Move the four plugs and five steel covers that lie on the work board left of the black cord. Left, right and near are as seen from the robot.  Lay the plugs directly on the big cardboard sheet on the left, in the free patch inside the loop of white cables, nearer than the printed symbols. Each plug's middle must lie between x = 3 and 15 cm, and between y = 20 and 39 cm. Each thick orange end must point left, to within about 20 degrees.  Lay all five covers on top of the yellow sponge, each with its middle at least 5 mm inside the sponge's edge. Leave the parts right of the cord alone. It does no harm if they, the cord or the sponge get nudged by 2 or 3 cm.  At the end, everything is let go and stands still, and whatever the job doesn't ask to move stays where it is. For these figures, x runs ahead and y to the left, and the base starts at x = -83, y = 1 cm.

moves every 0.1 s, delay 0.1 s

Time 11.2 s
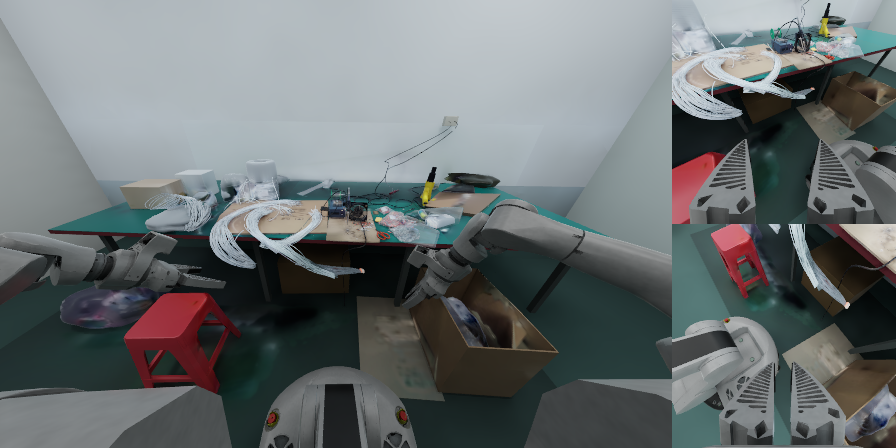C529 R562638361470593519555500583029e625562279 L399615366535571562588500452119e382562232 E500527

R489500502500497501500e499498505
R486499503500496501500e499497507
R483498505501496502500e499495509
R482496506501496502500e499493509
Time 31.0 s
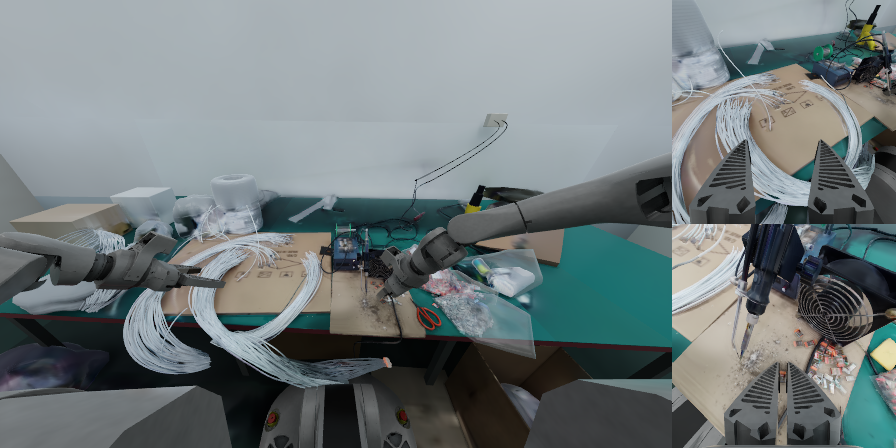C528 R542638369476590536583500555013e620519296 L399609362534571562588500452119e382557228 E500527

R499499498
R499499499
hold
hold
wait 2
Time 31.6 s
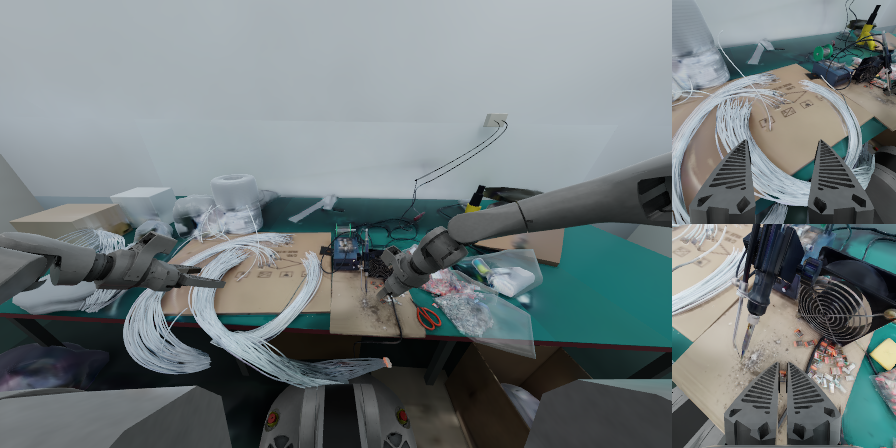C528 R542638369476590536583500555013e620519296 L399609362534571562588500452119e382557228 E500527

R499500499
R499500498499500499500
R500501499
R501502502
R501502503
R501501502
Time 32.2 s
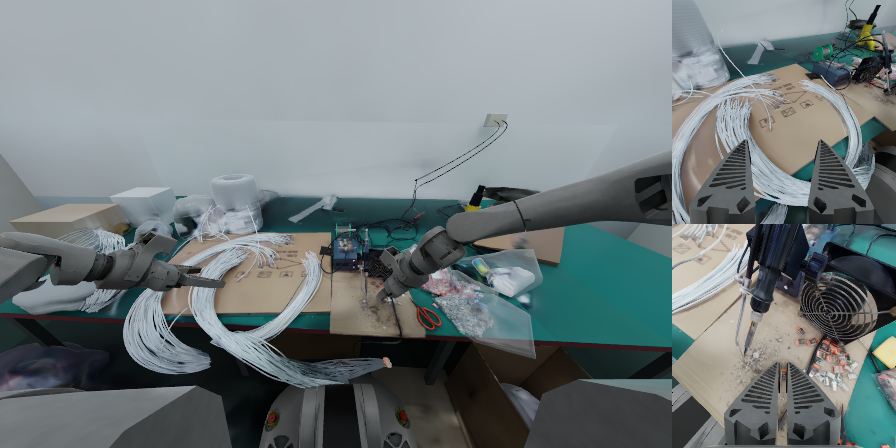C528 R541639368477591534583501555013e620519297 L399609362534571562588500452119e382557228 E500527

R501501502
R501502502
R501502502
R501501502
R501500502
R501500502
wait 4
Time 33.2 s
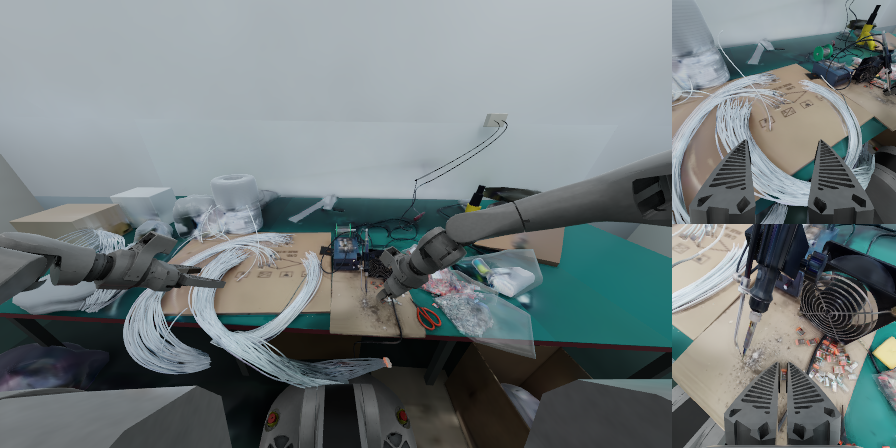C528 R541639369477591535583500555013e620519297 L399609362534571562588500452119e382557228 E500527

R500501500
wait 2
R500502500
hold
R500502499
R500502499500500500495
R500501499500500500495
R500501498500500500495
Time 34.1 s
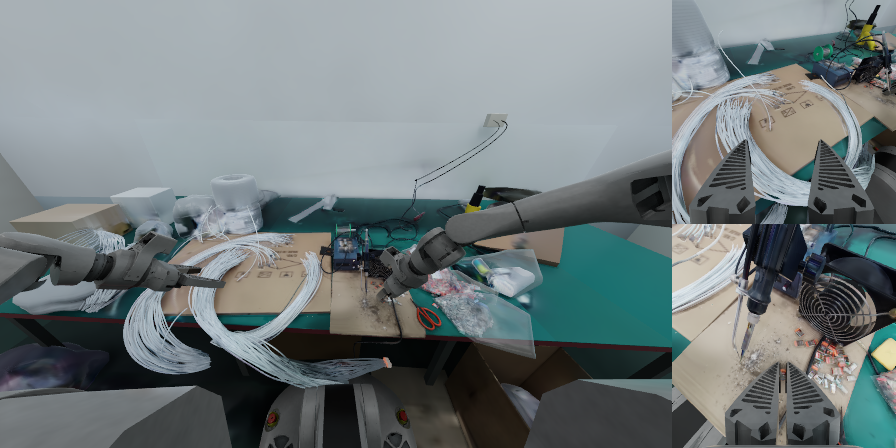C528 R541639369477591536583500555008e620519297 L399609362534571562588500452119e382557228 E500527

R500502497500500500495
R500501498500500500495
R499501498499500501495
R500499498499500500508
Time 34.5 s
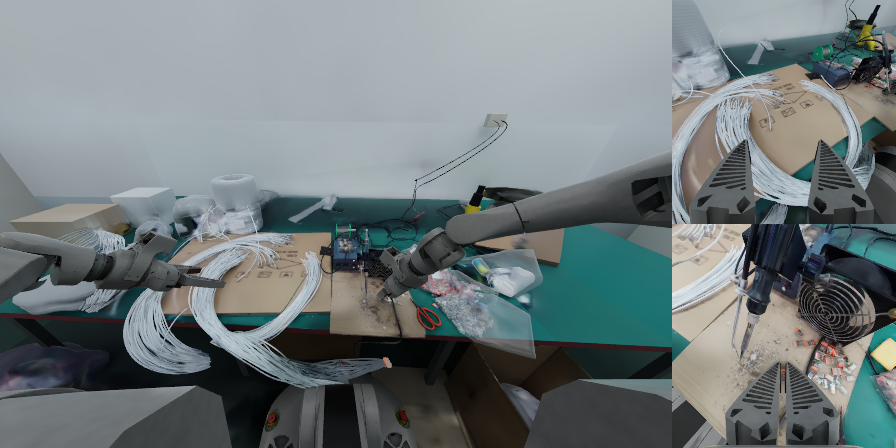C528 R542639369477590536584499555008e620519297 L399609362534571562588500452119e382557228 E500527

R499496498
R500494498
R500491499
R500488501
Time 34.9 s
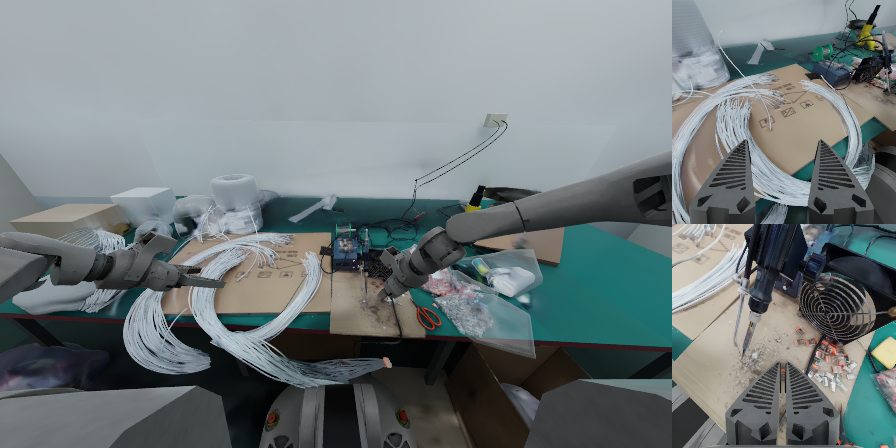C528 R542638368477591535583500555008e620518297 L399609362534571562588500452119e382557228 E500527

R500486502
R500489502
R499494502
R499496502
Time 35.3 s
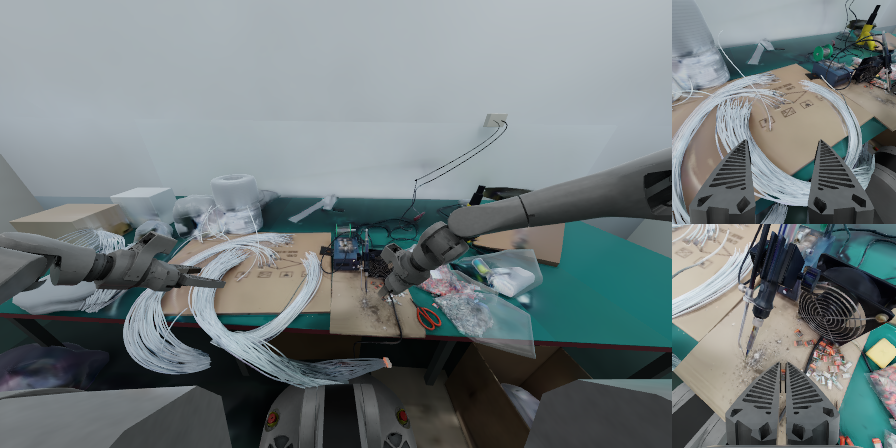C528 R542635368477591535583500555008e620517296 L399609362534571562588500452119e382557228 E500527

R499497501
R499497501
R499497502
R500497502
R500498501
hold
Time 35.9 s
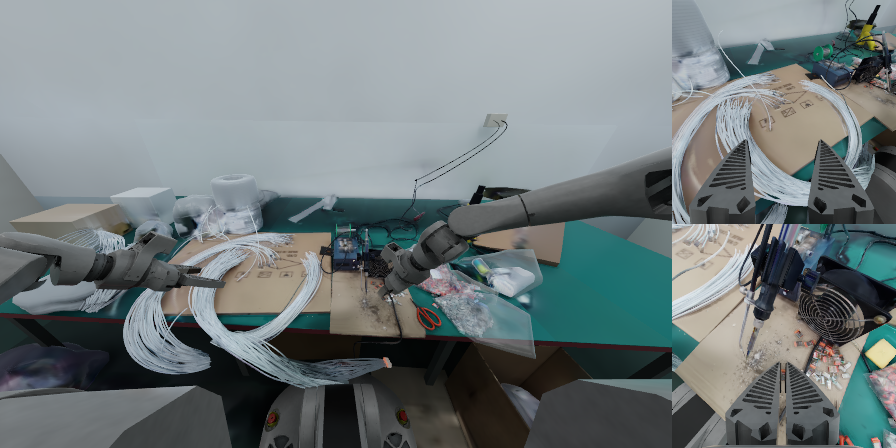C528 R542635368477591535584500555008e621516296 L399609362534571562588500452119e382557228 E500527

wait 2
R498490499500499500506
R497480497
R487466490501494500500
R478457484501489499500
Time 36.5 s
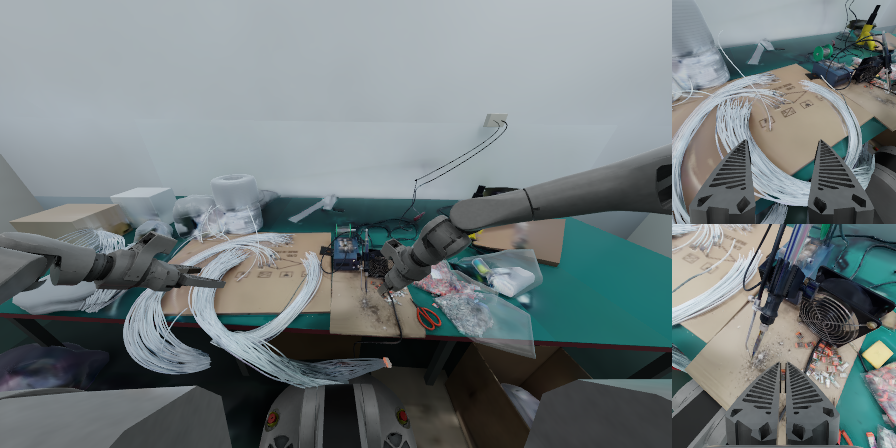C528 R540628366476591534582500558008e620513296 L399609362534571562588500452119e382557228 E500527

R470464487501488500500
R467477493501489500500
R466485492500489499500
R479492494500493499500
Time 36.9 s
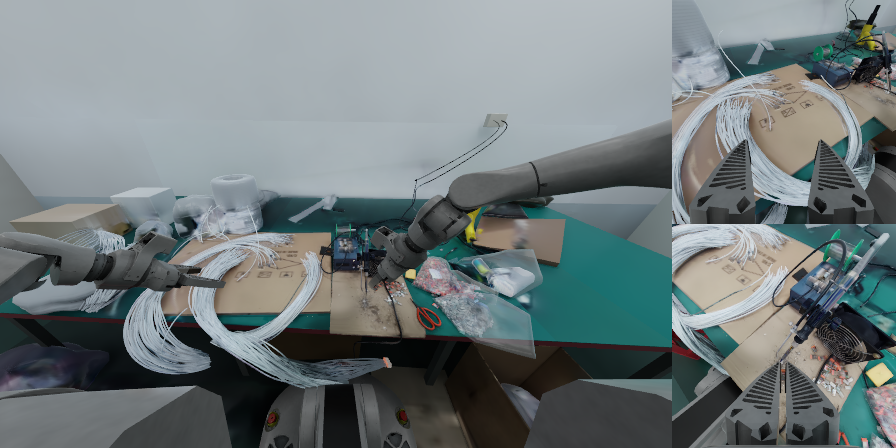C528 R526616362471591531571498570008e617507299 L399609362534571562588500452119e382557228 E500527

R478497499500493499500
R469498501500491500500
R463499501500490500500
R477502500500493499500
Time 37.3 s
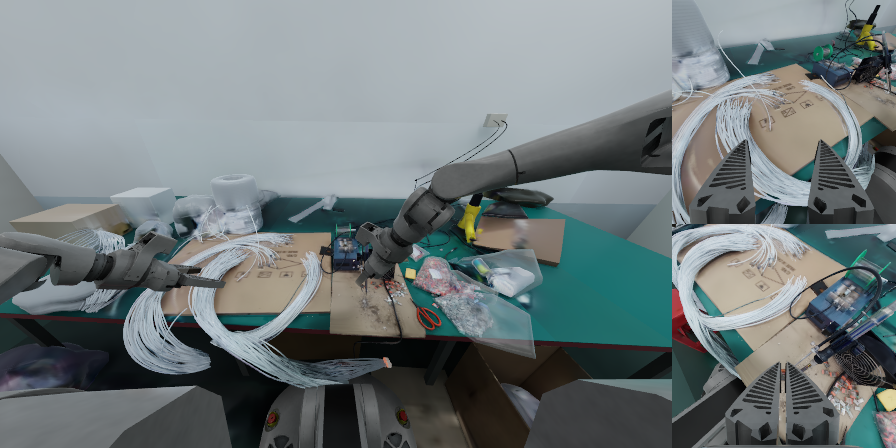C528 R516613362469590529564498577008e611504305 L399609362534571562588500452119e382557228 E500527

R476503502500493499500
R468503505500491500500
R463504506500490500500
R478505503500494500500
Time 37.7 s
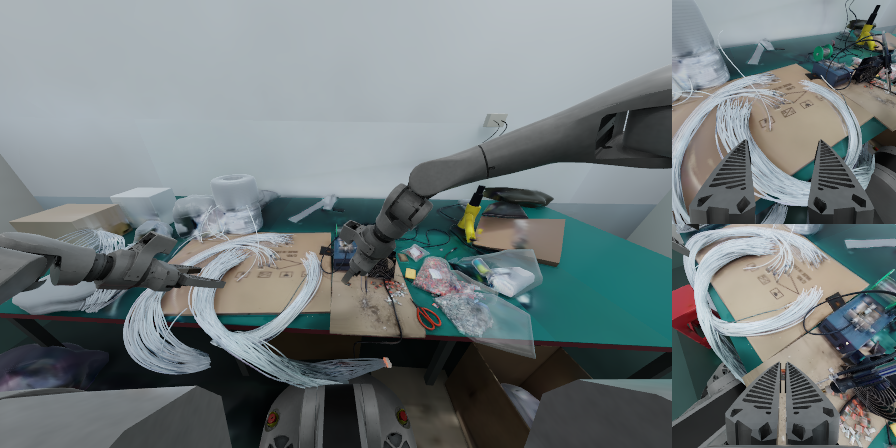C528 R504613364466590526555497583008e602502311 L399609362534571562588500452119e382557228 E500527

R478505503500494499500
R469504505501491500500
R463505506501490500500
R477506503500494500500
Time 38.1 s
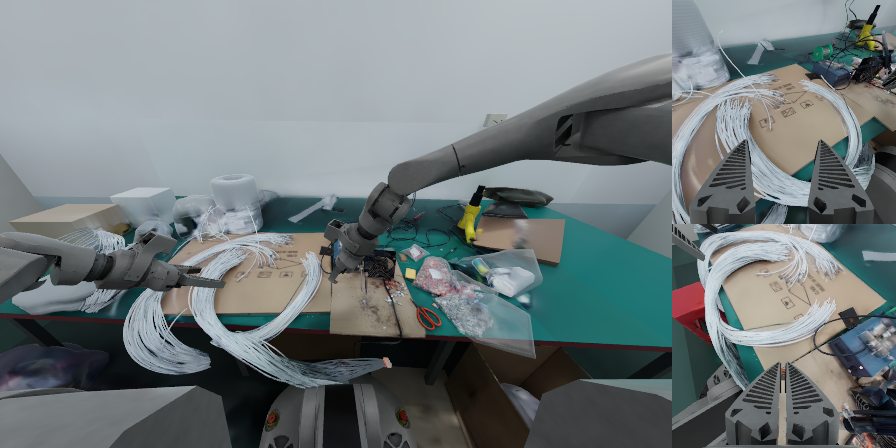C528 R493614365463590523546496589008e594503316 L399609362534571562588500452119e382557228 E500527

R477506504501493500500
R470506506501491500500
R463506506501490500500
R476506503500494500500
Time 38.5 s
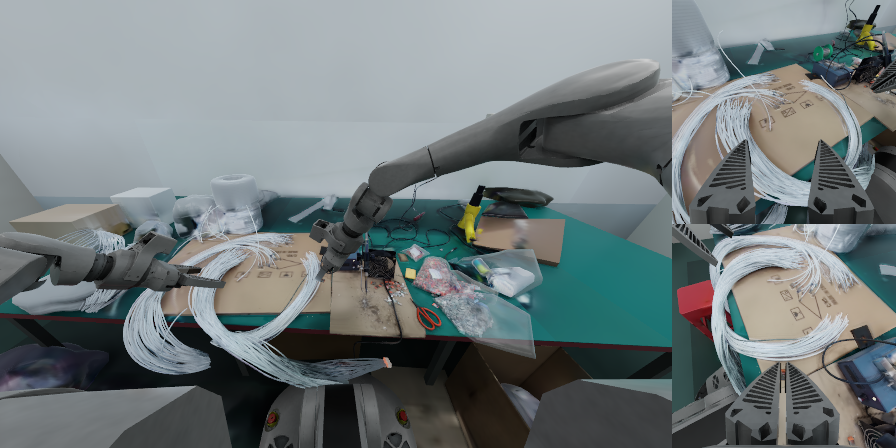C528 R482614368460589521537494593008e585504320 L399609362534571562588500452119e382557228 E500527

R477507503500494500500
R470506507501492500500
R463507507502491500500
R476507503501494500500
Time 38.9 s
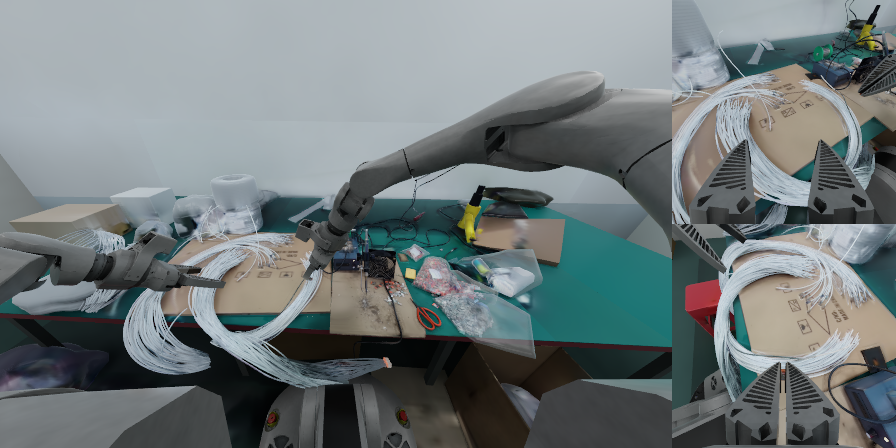C528 R471616370459589519528493596008e575506323 L399609362534571562588500452119e382557228 E500527

R475508503501493501500
R469508507501492501500
R462509507501491501500
R474507503501494501500
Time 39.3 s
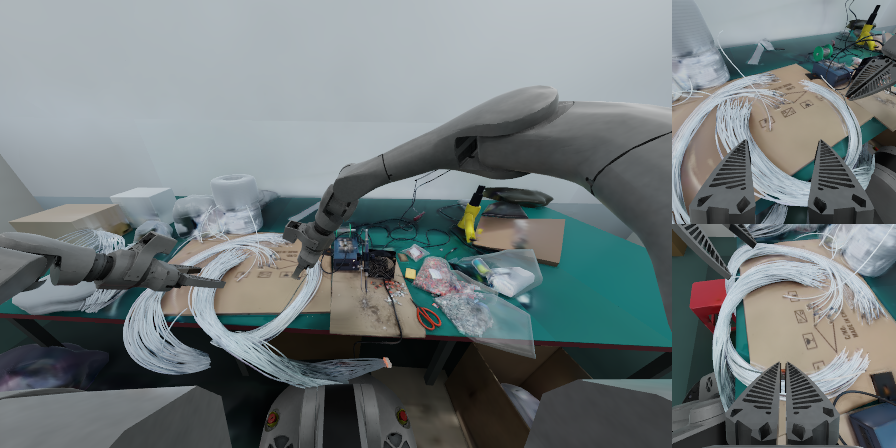C528 R460618373456588516518491598008e566510325 L399609362534571562588500452119e382557228 E500527

R475509502501494501500
R469511506502492501500
R463513507502491501500
R476511502501494501500
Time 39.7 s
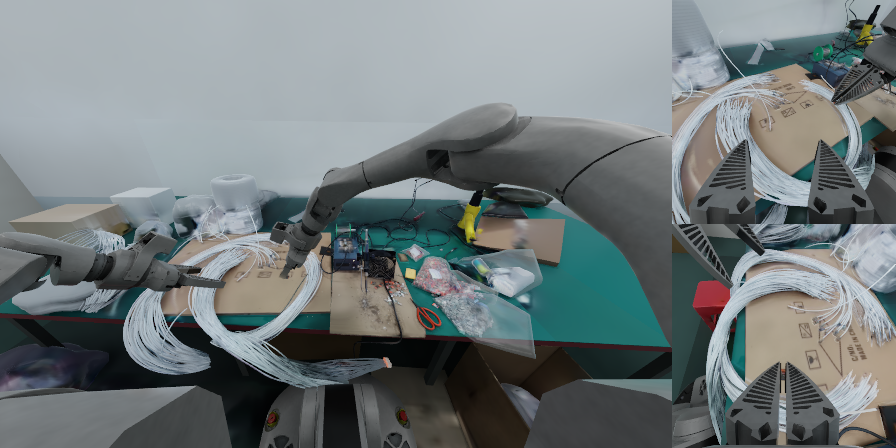C528 R448620375453587514509489599008e556515325 L399609362534571562588500452119e382557228 E500527

R478515502501495500500
R474519505501493500500
R467522505501492501500
R478516501501495501500
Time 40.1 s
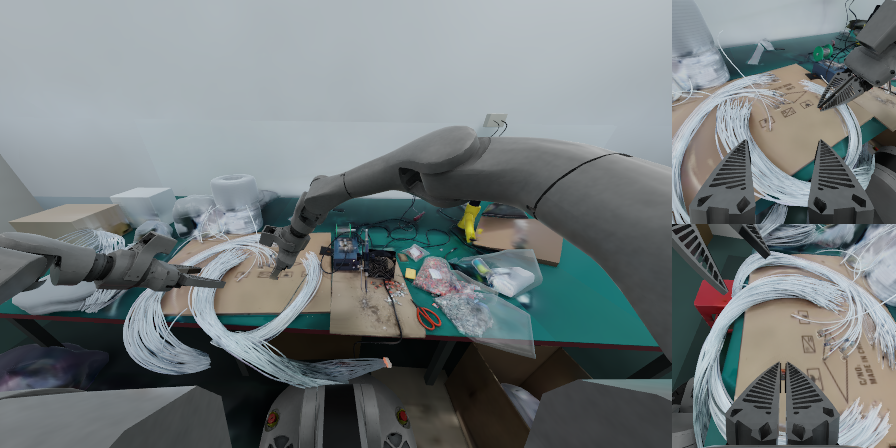C528 R438625378451587512502487599008e547523324 L399609362534571562588500452119e382557228 E500527

R486520498501496500500
R489526501501496500500
R491521499
R496515496
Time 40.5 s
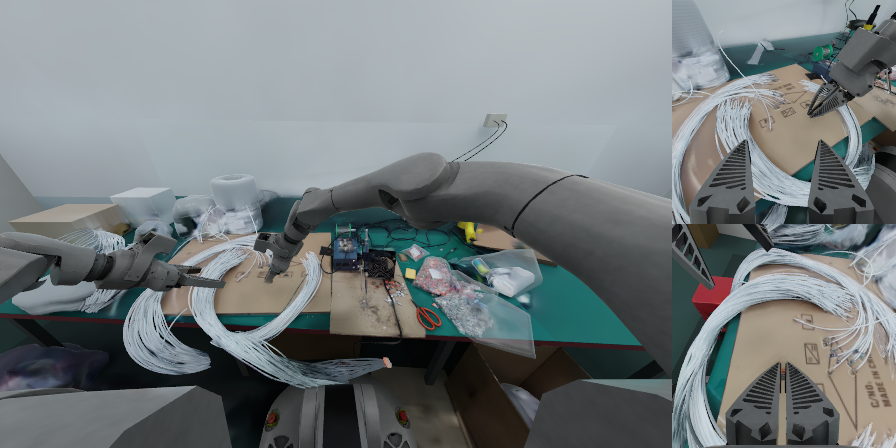C528 R433632378450586511498486599008e540531322 L399609362534571562588500452119e382557228 E500527

R500512498
R501511499e499515498
R501509498e500514498
R504510497
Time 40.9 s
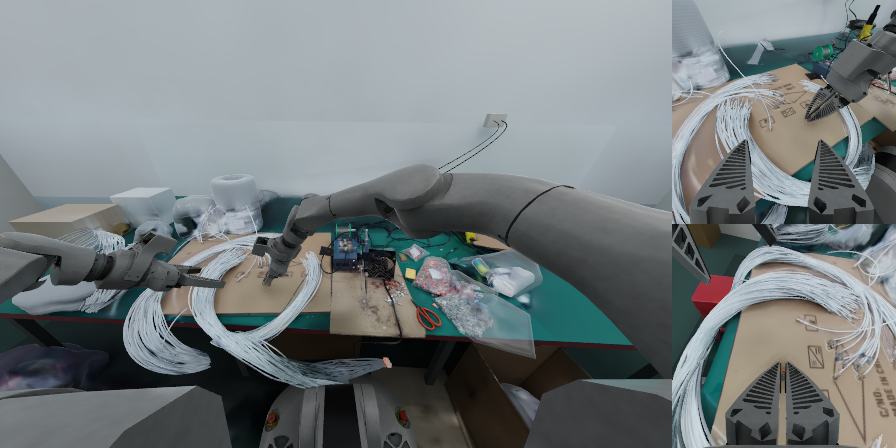C528 R432634378450586511497485599008e539534321 L399609362534571562588500452119e382557228 E500527

R504508498
R502505499499500499514
R501504499500500500510
R501504499500499500505
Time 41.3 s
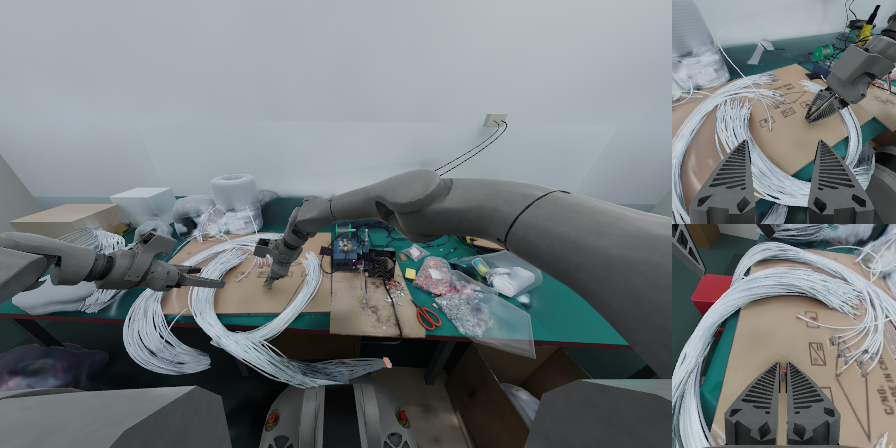C528 R433635378450586511498486599017e539536321 L399609362534571562588500452119e382557228 E500527

R501503499
R501502499
R500502498
R500499499
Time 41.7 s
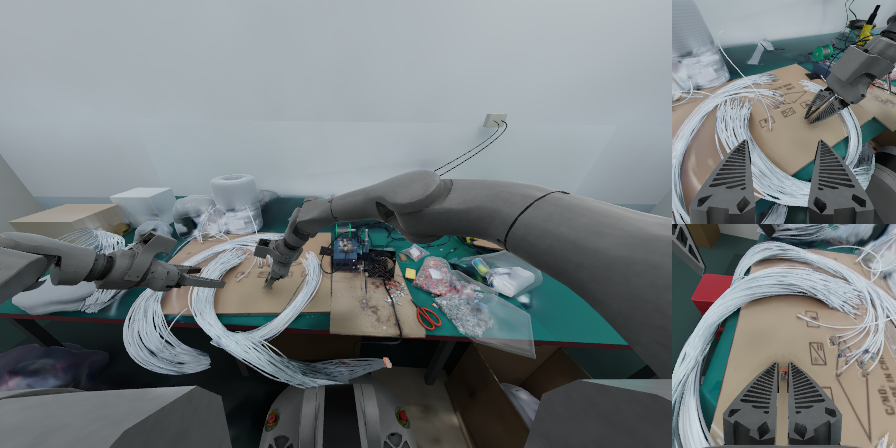C528 R433636378450586510497486599017e540536321 L399609362534571562588500452119e382557228 E500527

R500497500
R500491500
R501487500
R501481501
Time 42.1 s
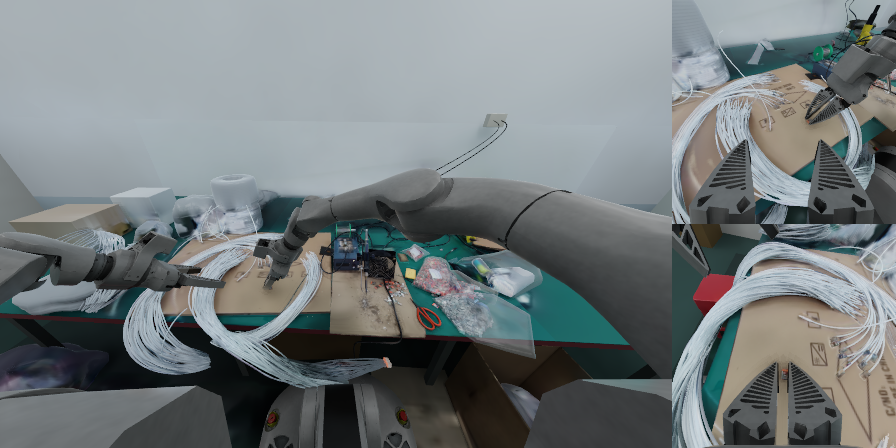C528 R433634377450586510496486599017e540535321 L399609362534571562588500452119e382557228 E500527

R500478502
R500484502e502495501
R500493501e501501500
R503501500
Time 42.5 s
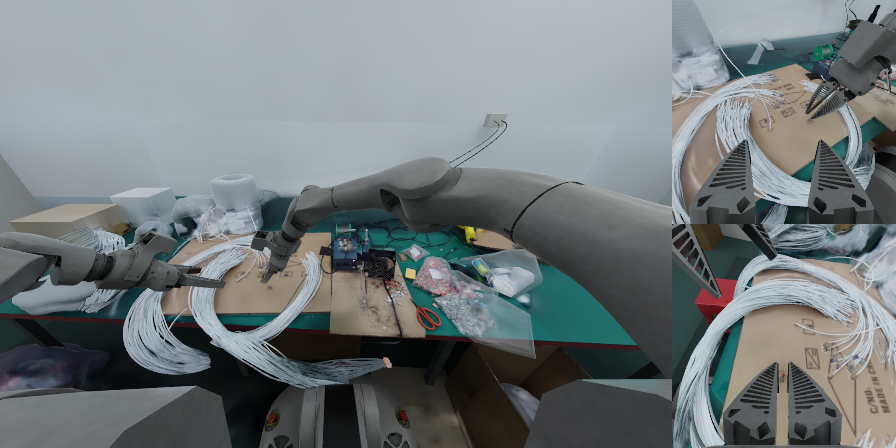C528 R433628378450586511497486599017e541532322 L399609362534571562588500452119e382557228 E500527

R503502499
R502501500
hold
hold
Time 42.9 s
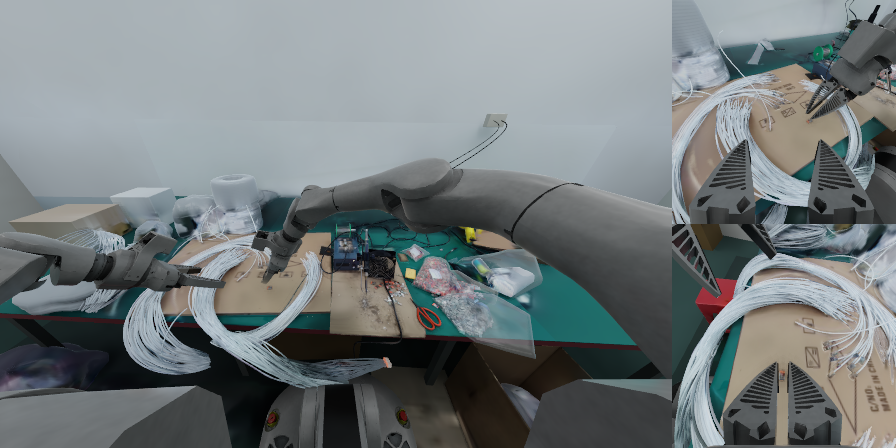C528 R433628378450586510497486599017e542532322 L399609362534571562588500452119e382557228 E500527

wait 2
R505491499500502500500
R509482498
R520478497500504500495
R530480496500506500495
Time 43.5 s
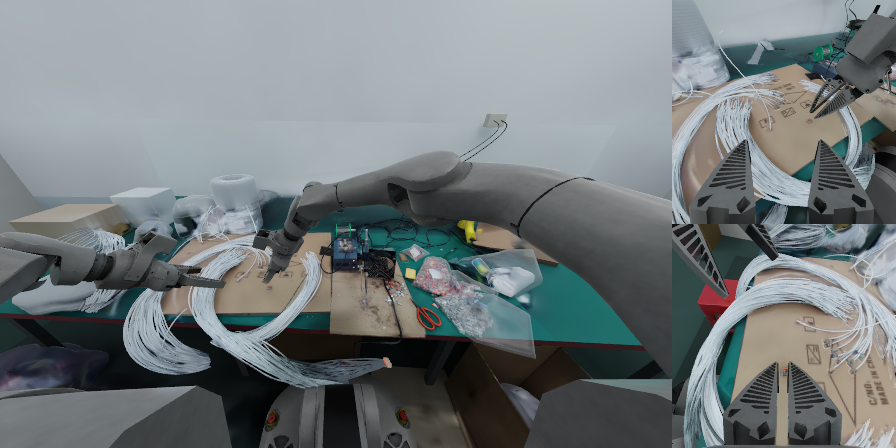C528 R437624376451586511499487599014e547528324 L399609362534571562588500452119e382557228 E500527

R536482494499507500500
R523487498500505501500
R523490498500505501500
R529492494500506501500
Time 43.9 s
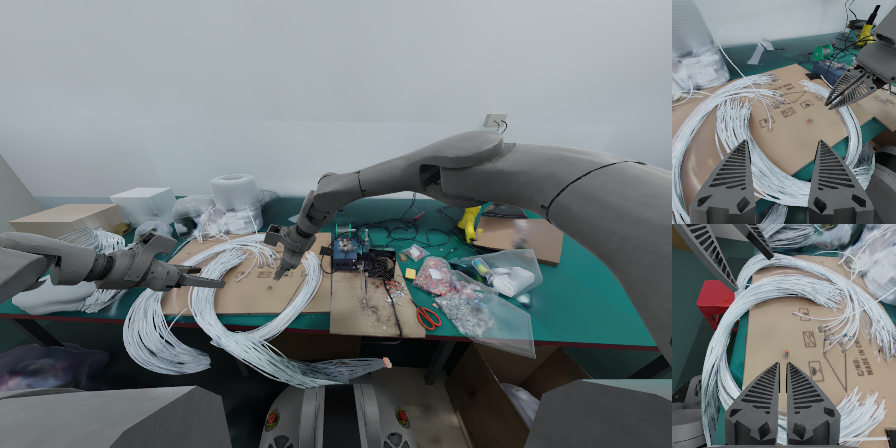C528 R448621373451586514507488599011e560522326 L399609362534571562588500452119e382557228 E500527

R536491493500507501500
R524492496500505501500
R524492497499505501500
R529493494499506501500
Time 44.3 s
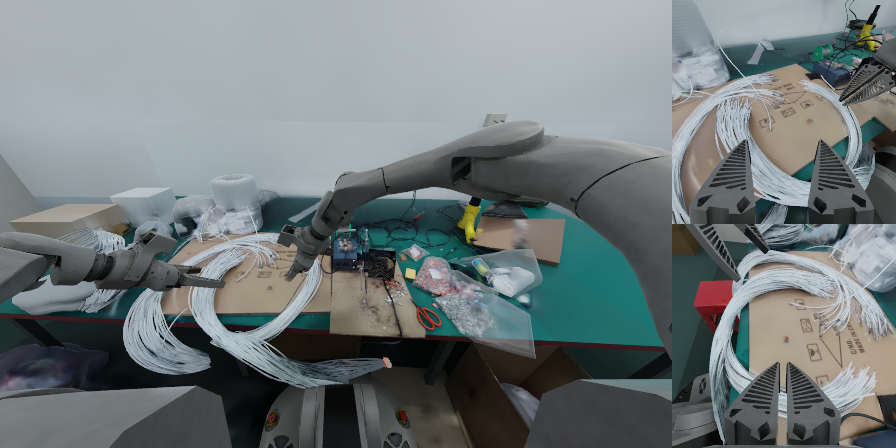C528 R459619371452586516514489598011e572519325 L399609362534571562588500452119e382557228 E500527

R536493494500507501500
R525495496500505500500
R526495496500505500500
R531495494500507501500
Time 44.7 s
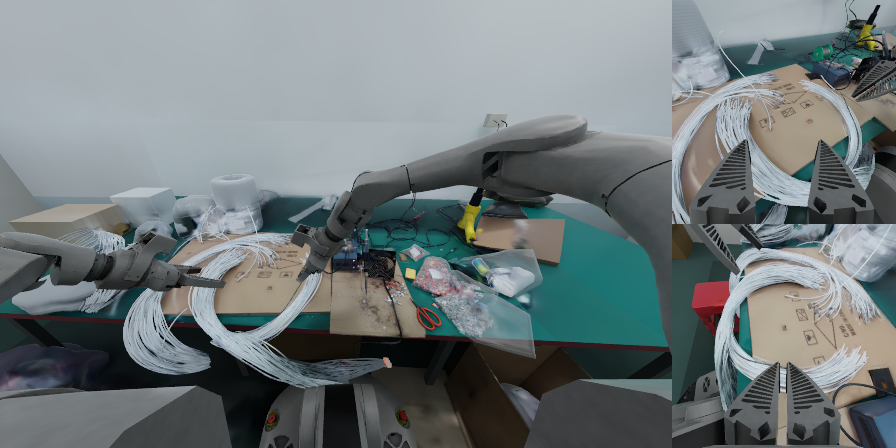C528 R470617368453586520521489597011e583517323 L399609362534571562588500452119e382557228 E500527

R538495493499508501500
R525496496499505501500
R525495497500505501500
R531495494500507501500
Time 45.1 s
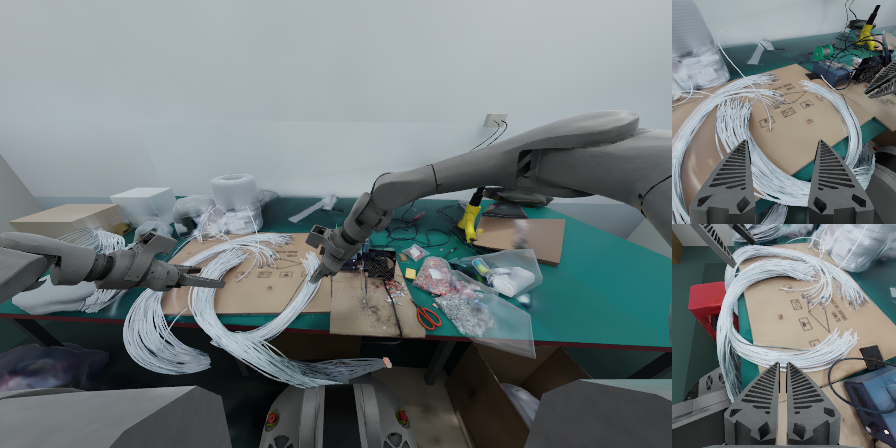C528 R482617366454586522529491595011e594516319 L399609362534571562588500452119e382557228 E500527

R536495493500508502500
R524495497500505501500
R524495497500505502500
R530495495500507502500
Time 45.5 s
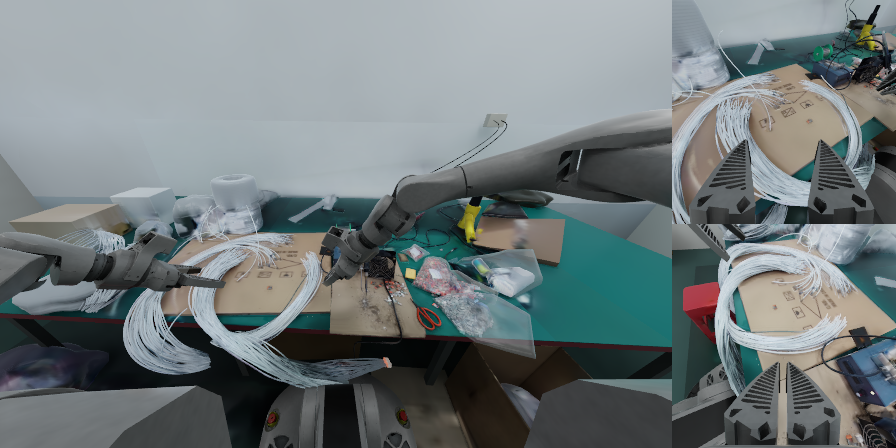C528 R494616364454585525536492593011e604516312 L399609362534571562588500452119e382557228 E500527

R536495494500508502500
R523494498500505501500
R524496498500505501500
R532498497500507502500
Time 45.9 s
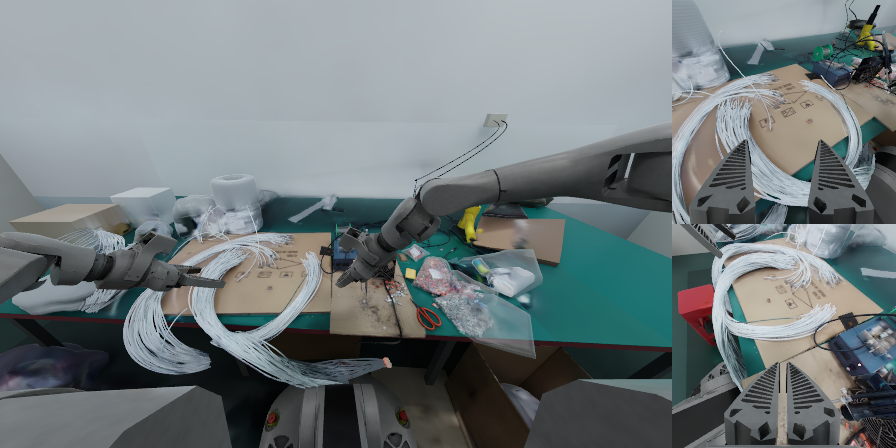C528 R505615361455585528543493590011e614517304 L399609362534571562588500452119e382557228 E500527

R538498497500508502500
R525496500501506501500
R525498501501505501500
R532501500500506502500
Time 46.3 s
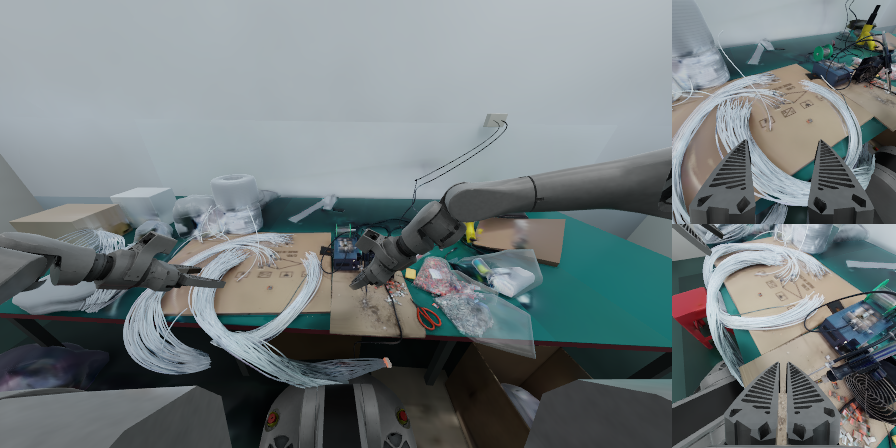C528 R517615361456584532551494586011e622520294 L399609362534571562588500452119e382557228 E500527

R537503499499508503500
R524500500500506502500
R522505504500505502500
R527511508500506502500
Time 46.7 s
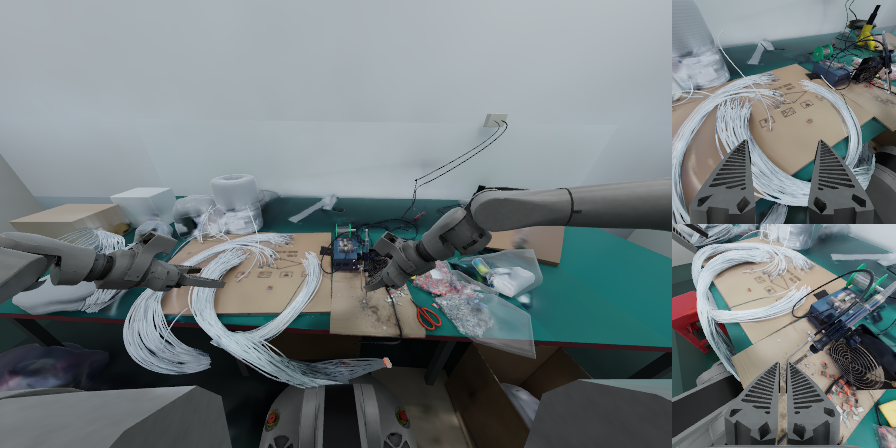C528 R528617361457583535558496582011e628524284 L399609362534571562588500452119e382557228 E500527

R532515509500508502500e508507477
R520510506500505502500e504501486
R515505514501504502500
R516511516501504502500
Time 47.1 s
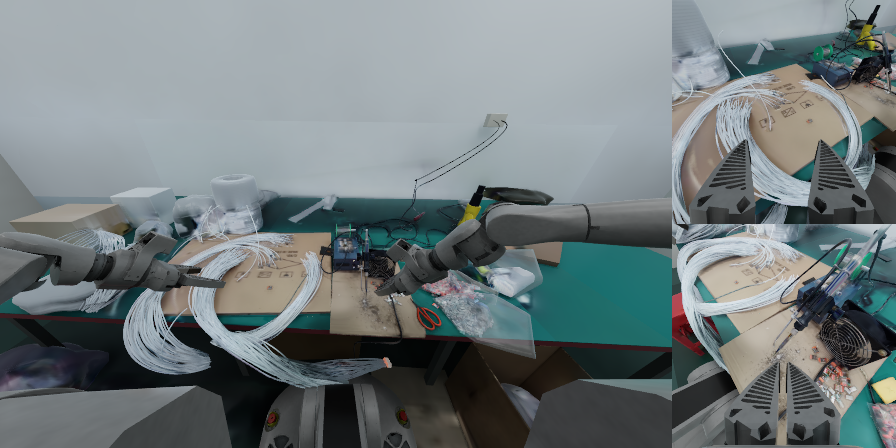C528 R538623363458583537564498577011e630526278 L399609362534571562588500452119e382557228 E500527

R518517512500505502500
R514516507500504502500
R510512505
R506511504500502501500e499496503
